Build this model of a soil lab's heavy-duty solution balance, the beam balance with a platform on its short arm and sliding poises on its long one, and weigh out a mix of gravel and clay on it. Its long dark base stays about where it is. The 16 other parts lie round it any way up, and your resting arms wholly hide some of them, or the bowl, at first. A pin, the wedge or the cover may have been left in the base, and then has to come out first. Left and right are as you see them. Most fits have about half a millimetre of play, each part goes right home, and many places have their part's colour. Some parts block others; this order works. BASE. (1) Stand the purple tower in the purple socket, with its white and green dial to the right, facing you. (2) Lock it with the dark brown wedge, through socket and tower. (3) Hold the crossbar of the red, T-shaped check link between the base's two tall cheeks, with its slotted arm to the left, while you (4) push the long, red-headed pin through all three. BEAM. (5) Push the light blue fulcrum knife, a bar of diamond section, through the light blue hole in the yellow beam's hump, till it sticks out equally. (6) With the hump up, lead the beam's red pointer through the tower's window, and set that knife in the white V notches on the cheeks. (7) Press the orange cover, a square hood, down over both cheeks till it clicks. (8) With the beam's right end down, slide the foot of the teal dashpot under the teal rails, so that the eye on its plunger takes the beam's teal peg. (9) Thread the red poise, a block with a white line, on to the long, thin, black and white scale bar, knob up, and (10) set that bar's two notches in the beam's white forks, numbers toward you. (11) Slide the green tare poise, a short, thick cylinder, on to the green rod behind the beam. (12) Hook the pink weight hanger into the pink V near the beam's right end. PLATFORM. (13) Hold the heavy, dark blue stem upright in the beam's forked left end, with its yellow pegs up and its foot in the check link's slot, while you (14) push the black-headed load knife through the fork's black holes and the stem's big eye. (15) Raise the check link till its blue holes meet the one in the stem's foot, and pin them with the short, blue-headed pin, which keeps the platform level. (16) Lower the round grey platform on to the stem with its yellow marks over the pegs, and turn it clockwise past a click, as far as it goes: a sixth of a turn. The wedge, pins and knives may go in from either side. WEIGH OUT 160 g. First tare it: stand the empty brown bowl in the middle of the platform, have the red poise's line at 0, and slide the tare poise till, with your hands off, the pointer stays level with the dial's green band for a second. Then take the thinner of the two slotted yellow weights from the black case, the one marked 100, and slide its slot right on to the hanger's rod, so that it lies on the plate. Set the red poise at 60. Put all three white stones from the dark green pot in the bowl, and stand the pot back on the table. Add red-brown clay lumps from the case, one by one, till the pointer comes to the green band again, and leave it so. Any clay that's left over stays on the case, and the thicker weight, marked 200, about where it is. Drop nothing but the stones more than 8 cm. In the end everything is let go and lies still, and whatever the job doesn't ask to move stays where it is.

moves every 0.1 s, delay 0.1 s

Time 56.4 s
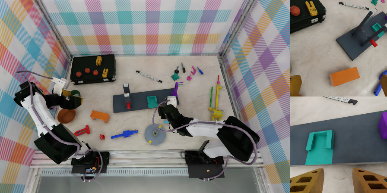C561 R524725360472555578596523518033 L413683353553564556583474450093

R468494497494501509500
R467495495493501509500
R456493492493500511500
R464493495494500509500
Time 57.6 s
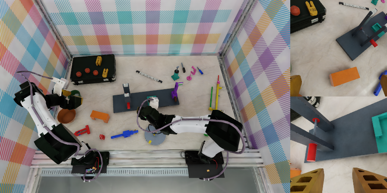C561 R493718353455556569585551513033 L413683353553564556583474450093

R471498494495497506500
R475502498495498505500
R477504502496498503500
R477504503497497503500
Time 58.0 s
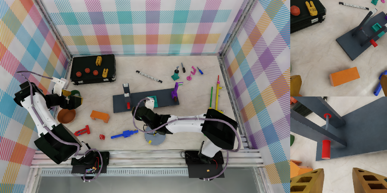C561 R486718352452556567582557511033 L413683353553564556583474450093

R478503503497497503500
R479502504498497504500
R478500505498497504500
R478500506499497504500
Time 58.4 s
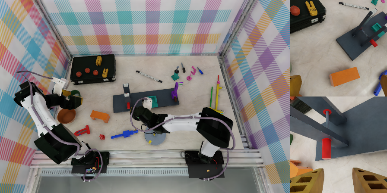C561 R484720352452558566582557510033 L413683353553564556583474450093

R479497506499498505500
R482496505500498505500
R484495504500498505500
R484494504500498505500
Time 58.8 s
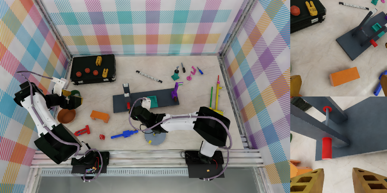C561 R483721353452558565582557510033 L413683353553564556583474450093

R485495504500498504500
R485495504500498504500
R487496503500498504500
R492497502500498503500
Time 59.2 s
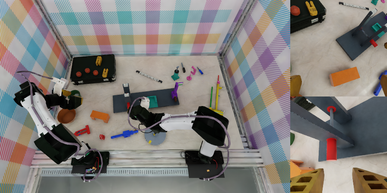C561 R480720353450557565580559510033 L413683353553564556583474450093

R496498501
R498499500
hold
hold
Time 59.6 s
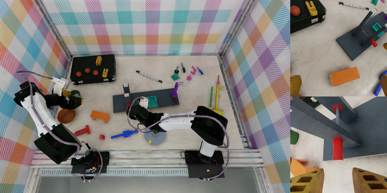C561 R478720353447556564579561511033 L413683353553564556583474450093

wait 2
R497504506
R493508511
R494507511
R494507511
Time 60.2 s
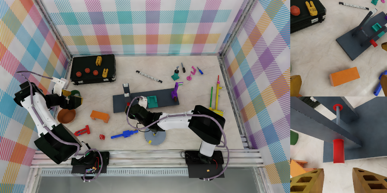C561 R477721355448557564579561511033 L413683353553564556583474450093

R494504510
R493504510
R495505509
R496504508
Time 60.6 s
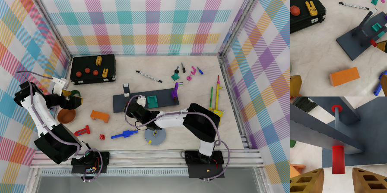C561 R474724358448557564579561510033 L413683353553564556583474450093

R495504508
R495503508
R496504507
R498503505
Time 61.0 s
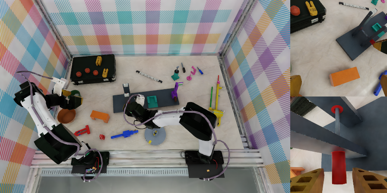C561 R473725360448557564578561510033 L413683353553564556583474450093

R500501503
R500500502
hold
R501500502
R501500502
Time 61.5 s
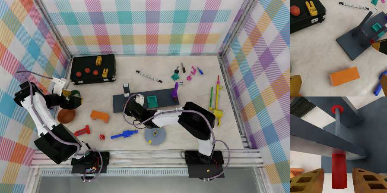C561 R472726360448557564578561510033 L413683353553564556583474450093

hold
hold
hold
hold
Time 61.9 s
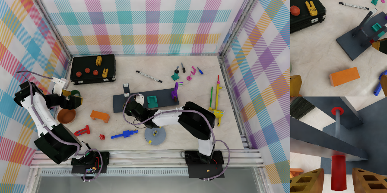C561 R472725361448556564579560511033 L413683353553564556583474450093

hold
R500501500500501500466
R500501500500501500466
R500499500501501501484
